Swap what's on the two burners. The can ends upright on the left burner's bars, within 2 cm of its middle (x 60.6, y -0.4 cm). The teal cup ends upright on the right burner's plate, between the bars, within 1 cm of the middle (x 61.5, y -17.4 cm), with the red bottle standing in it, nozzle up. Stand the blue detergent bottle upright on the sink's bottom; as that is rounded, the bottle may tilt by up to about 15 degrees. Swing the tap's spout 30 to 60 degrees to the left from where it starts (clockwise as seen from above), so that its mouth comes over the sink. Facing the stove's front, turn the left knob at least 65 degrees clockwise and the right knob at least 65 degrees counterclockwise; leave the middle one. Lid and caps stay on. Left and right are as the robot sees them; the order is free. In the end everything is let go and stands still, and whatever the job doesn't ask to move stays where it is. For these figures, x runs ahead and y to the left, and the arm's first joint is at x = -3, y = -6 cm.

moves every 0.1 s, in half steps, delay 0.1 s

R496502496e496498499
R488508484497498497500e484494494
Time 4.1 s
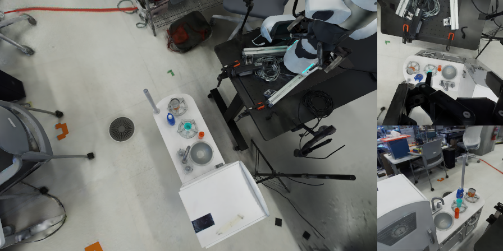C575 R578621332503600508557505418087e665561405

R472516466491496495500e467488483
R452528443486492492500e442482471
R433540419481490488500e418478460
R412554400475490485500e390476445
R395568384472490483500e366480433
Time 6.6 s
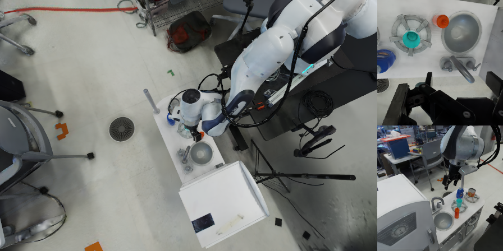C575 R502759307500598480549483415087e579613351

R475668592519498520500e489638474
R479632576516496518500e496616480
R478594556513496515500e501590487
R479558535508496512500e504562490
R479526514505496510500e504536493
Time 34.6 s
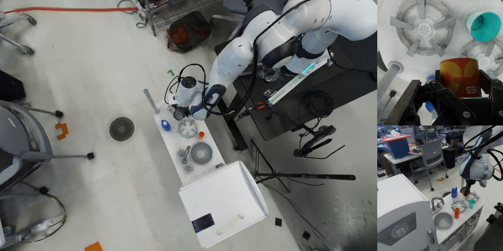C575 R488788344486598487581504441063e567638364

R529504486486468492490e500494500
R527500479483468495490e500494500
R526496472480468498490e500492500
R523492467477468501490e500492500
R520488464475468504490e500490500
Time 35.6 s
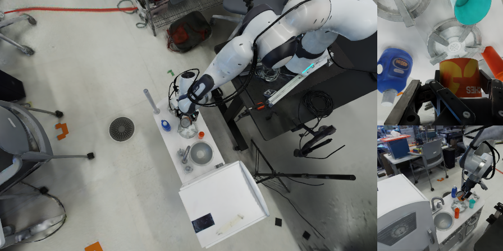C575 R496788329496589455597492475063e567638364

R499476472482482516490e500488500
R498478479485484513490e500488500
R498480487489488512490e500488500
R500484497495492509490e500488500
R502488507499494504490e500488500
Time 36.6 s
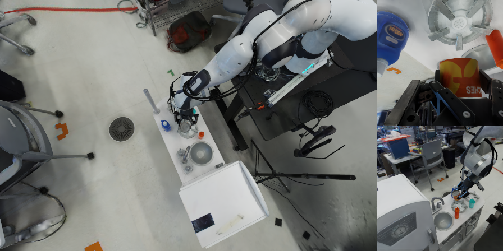C575 R494784321493581442599500487063e567638364

R509496511
R510496507
R509496502
R507496501
R504498498
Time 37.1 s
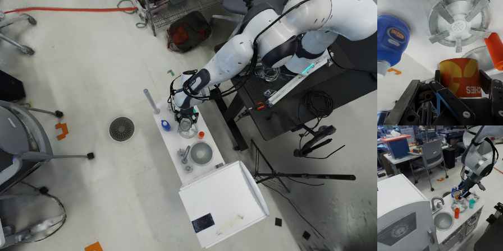C575 R495784322493582443599500487063e567637364

hold
hold
hold
hold
hold
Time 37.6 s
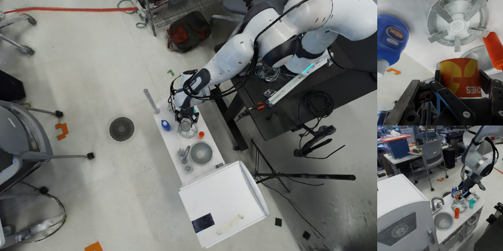C575 R496783322493582443599499488063e567636364

hold
R500516503490502502490
R503530503480502504490
R507548504465502506490
R507562507454502506490
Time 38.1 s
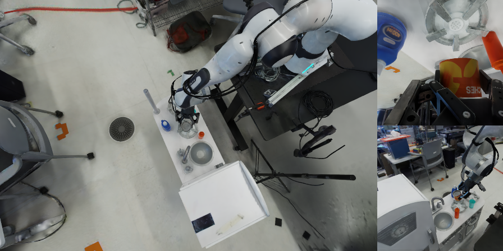C575 R497784322494580440599499489063e566637365

R499568507454504506490
R489566506459506509490
R482558499468506508490
R478544491476506508490
R477536484485506508490
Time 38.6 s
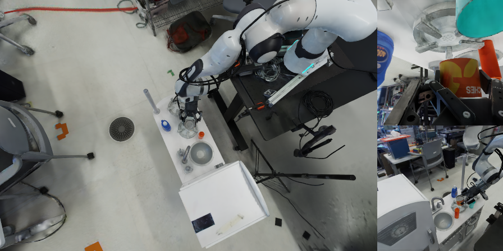C575 R501794325493564424599498490063e563649376

R477532484490506505490
R477530487493504505490
R478530491493504505490
R481528494494504503490
R486528495494504503490
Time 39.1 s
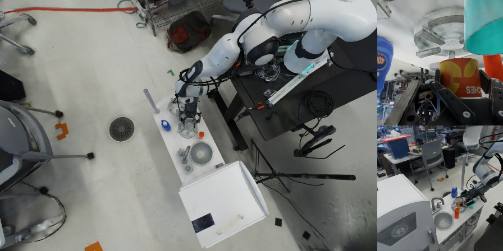C575 R500798323492561421599499489063e564655378

R487526496496504502490
R487522496496504502490
R487520496496504502490
R487518496494504500490
R487516496494504500490
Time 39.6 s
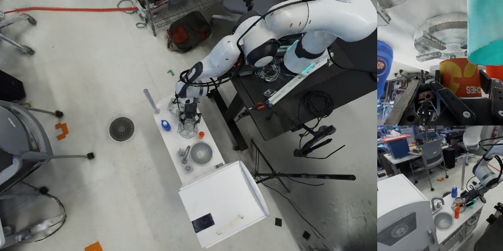C575 R500800323492561421599500489063e565658378

R489516498494504500490
R487514499497504500490
R489514500497506500490
R489510500497506500490
R492508500
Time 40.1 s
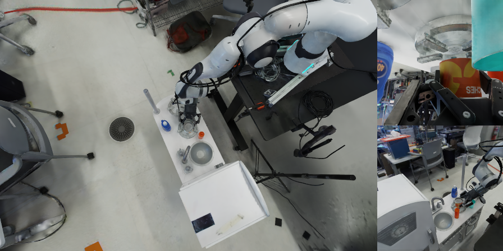C575 R500801323491560421599500489063e565660378

R493504502
R494502500
hold
hold
hold
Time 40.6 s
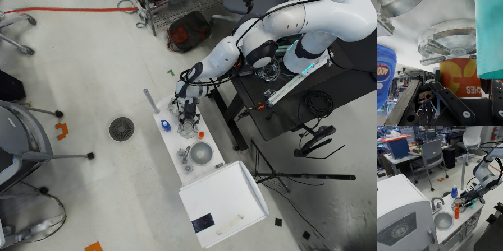C575 R498802323489559420599500487063e565662379

hold
hold
hold
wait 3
R504498498
R504498498
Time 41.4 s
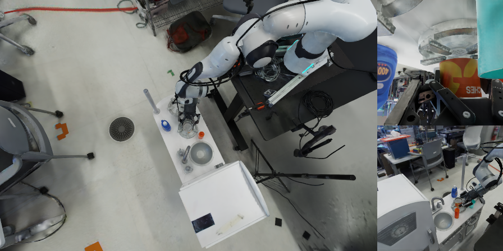C575 R498802323489559420599500487063e565662379

R504498498501498499524
R503498500500498500524
R504498501500498500524
R503498503500498500517
R503498503500498500509
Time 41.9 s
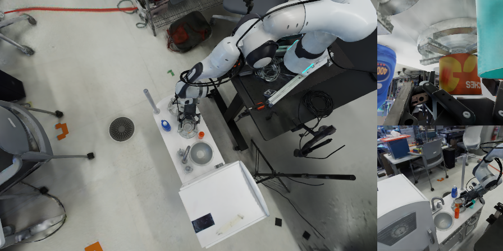C575 R498802322489559420599500487083e565662379

hold
hold
hold
hold
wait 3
R503468500
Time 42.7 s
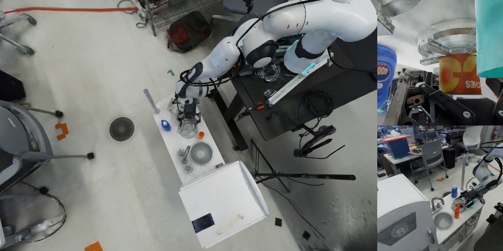C575 R498802323489559420599500487087e565661379

R503436503
R503416511510504498500
R505406521518510495500
R510416534532518492492
R516426536542522490492
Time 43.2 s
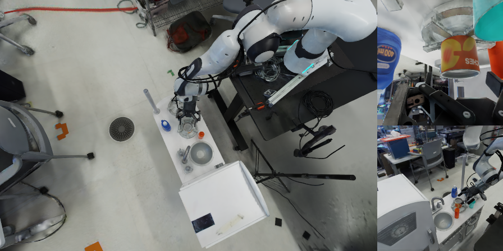C575 R497792325489563423599500485086e563650378

R524438536546526488489
R525444534548526487500
R524454530542524487494
R520462529536522490500
R512476522524516492500
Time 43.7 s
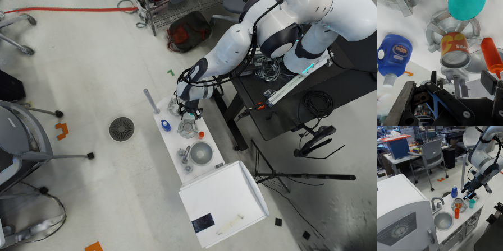C575 R499782331485582445596500473073e565630369

R508488515513512495500
R500498511506508497500
R496502510504506498500
R495504506
R493502502
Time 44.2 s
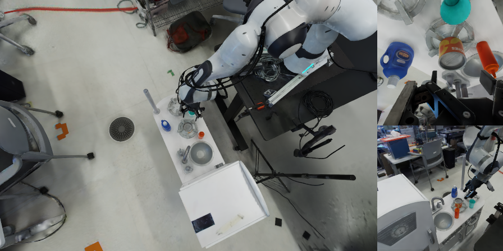C575 R501780333484586452595500469072e567626365

R494502497
R494502495
R495500493
R495500493
R495502493
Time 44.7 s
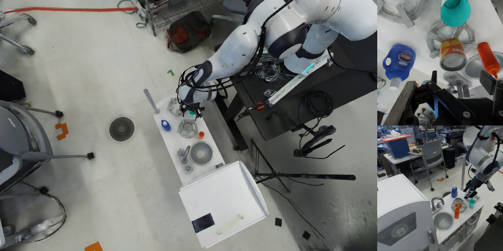C575 R501780334484587453594500467072e567626365

R496502496
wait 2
R499504501
R501504501
R502506504e497504503
R505508507501502496500e497506503
R511514515504506493500e497506503
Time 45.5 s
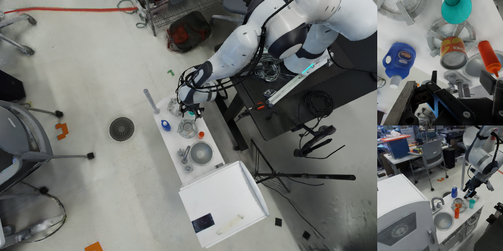C575 R500779333484587454594500467072e567626365

R514520523507510490500e496508504
R520526532511512485500e496510504
R526528537513514482500e496510504
R529530543515518481500e496510507
R529530546516522480500e496510507
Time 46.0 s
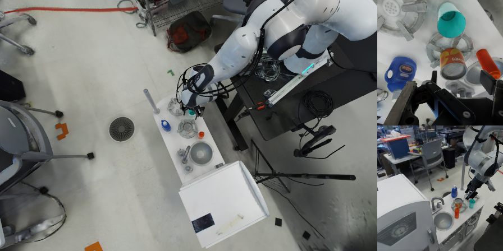C575 R502783338488591461592496461072e567627365

R529530548518524481500e495510509
R528528550519526482500e495510509
R525526547519526485500e495510512
R522524544518528487500e495510512
R520522540518528489500e495510512
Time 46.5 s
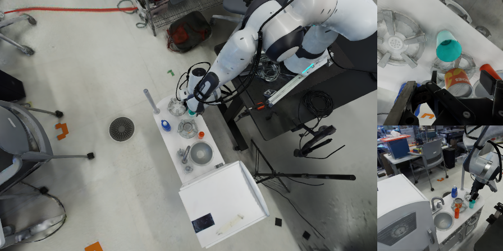C575 R505788346492596475585493447072e567630365

R517522538515528492500e496510510
R515520530514528494500e496510510
R514518526511526497500e496508510
R512516522510524498500e496508510
R513514518507522498500e496506510
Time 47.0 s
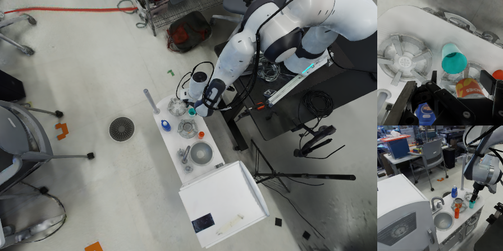C575 R505791350491599486574497433072e566632365

R513512515506520497500e496504510
R513510512504516498500e496504510
R513508512501514499500e495502512
R515508514501510499500e496500510
R516508515500506497500e496500510
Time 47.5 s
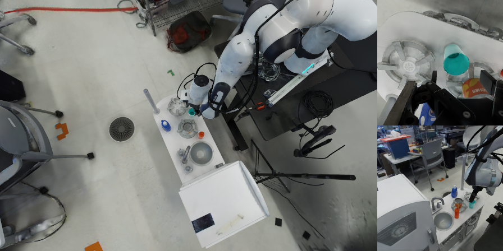C575 R505792350488599491567501426072e566633365

R516506515
R516506515
R516506515
R513504512
R509502508
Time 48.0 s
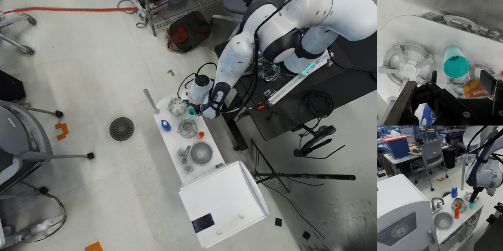C575 R506792351489599491565501424072e566633366

R506500503
hold
hold
hold
hold
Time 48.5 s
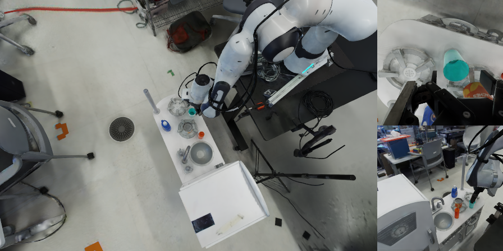C575 R507793352489599491565500424072e566633367

hold
hold
R499518499
R496538496
R494556495
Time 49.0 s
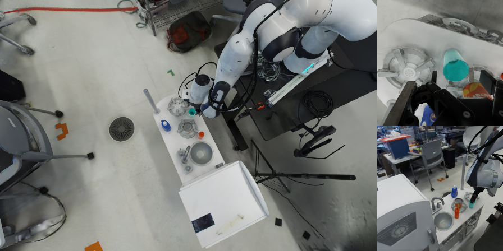C575 R507793352489599491566500425072e566634367

R490570493
R488564492
R486554492
R484538491
R484526491
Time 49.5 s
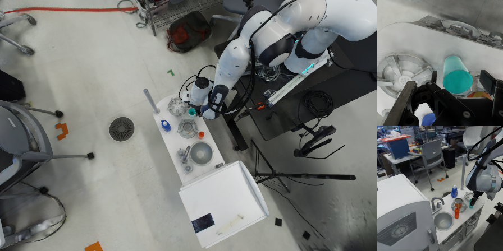C575 R508801352490599491565500424072e566640367

R487520491
R488518492
R493516493500500500460
R494516495501500499460
R494516495501500499460
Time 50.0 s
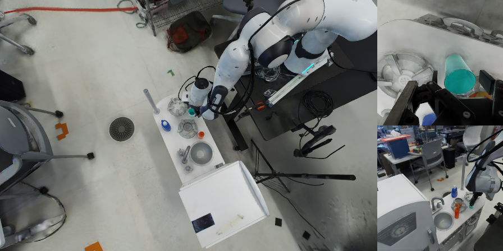C575 R506802352489599491565500424065e566643366

R494516495501500499460
R496514496501500499460
R497514497501500499460
R500512500501502499460
R501512501501502499460
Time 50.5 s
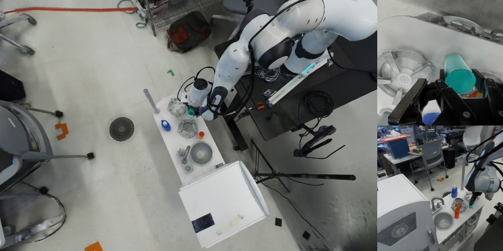C575 R505802351489599491566500425049e566643366

R504512501
R506512503
R506512503
R506512503
R506480508
R506448514500504500490
R473422532500510500490
R443398551501518499490
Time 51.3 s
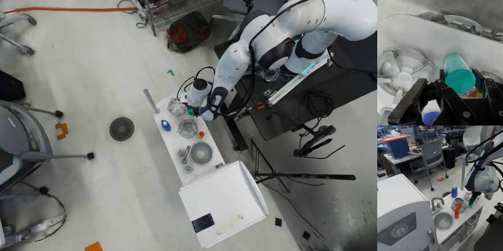C575 R504801351489599491565500424049e566642365

R426400560500520497490
R425412558500520497490
R416428564501518501490
R444454546500514500490
R453480533500514497490
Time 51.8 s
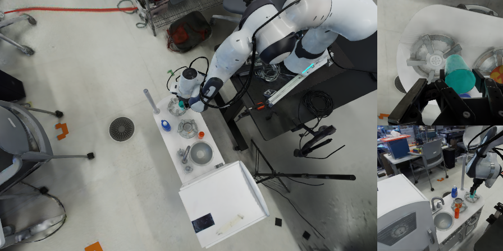C575 R489788360488599493558501418049e566636367

R460498526499514499490
R463508523499512499490
R471522517500508500490
R482532511
R488534508
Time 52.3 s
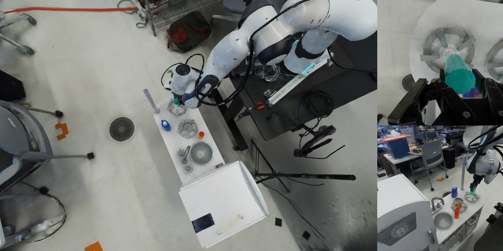C575 R483788364488599493553500415049e565638368

R489530506
R489524506
R488518508
R489512509
R492510509
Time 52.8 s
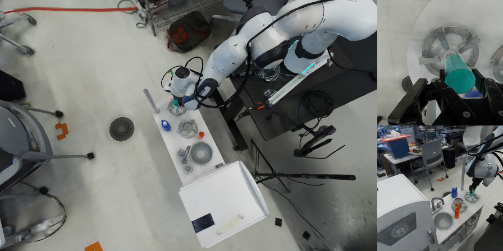C575 R482794364488599493552500415049e565645368

R493510510
R495506509
R496504510
R496500510
R498500511
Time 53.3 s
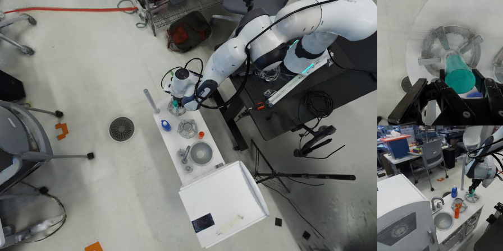C575 R481796363487599493552500415049e565647368

R498498511
R498496511
R498496511
R498496511
R499496510
R499498507
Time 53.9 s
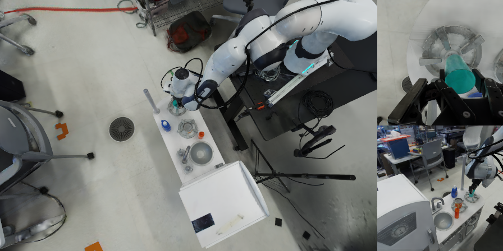C575 R481796364488599493552501414049e565648368

R499498504
hold
hold
R501498496
R501498496
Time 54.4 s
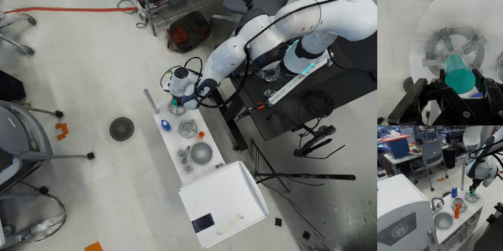C575 R481796365488599493551501414049e565648369

R501498496
R501498496
R503498497
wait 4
R501504501
R503508500
R503508500
R500514500
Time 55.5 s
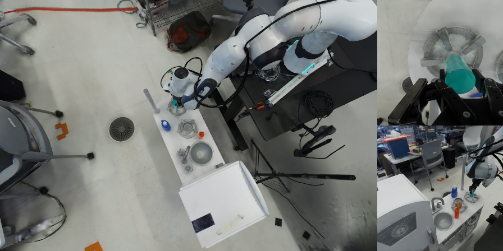C575 R481796365488599493551500414049e565648369

R501520501
R500520503
R499522501
R497522500
R494522500
R494520500
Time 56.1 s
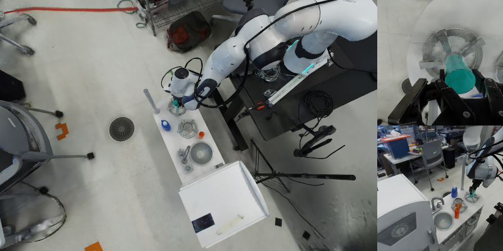C575 R482797365489599493551500414049e565648370

R494520500
R494518500
R494516500
R494516500
R496514502
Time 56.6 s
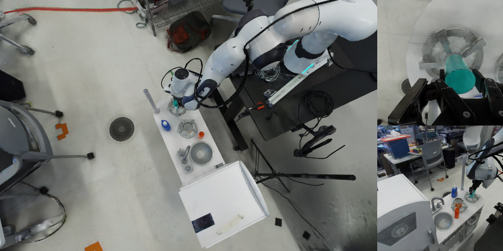C575 R481798365488599493551500414049e565650370

R496514502
R497510500
R499508501
R501508501
R501508501
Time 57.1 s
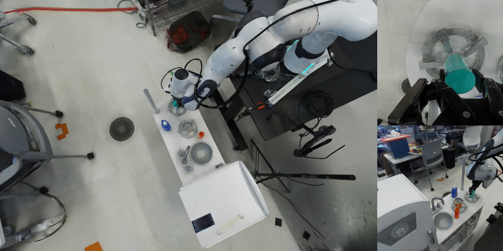C575 R481799364488599493551500414049e565651370

R501508501
R501508501
R501508501
R501508501
R501508501
R501508501
R501508501
R501508501501500499520
R501508501501500499520
R501508501501500499520
R502506504501500501513
hold
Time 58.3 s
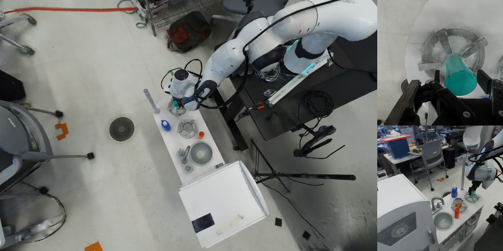C575 R481800364488599492551499414066e565652370

R497494503
R494490503
R496490502
R499492501
R503494500
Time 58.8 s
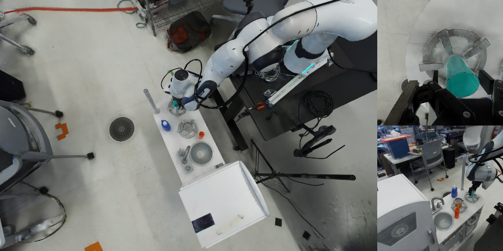C575 R481801365488599493551500414068e566653370

R503494500
R503494500
R514462502
R524430506
R543412483500502497500
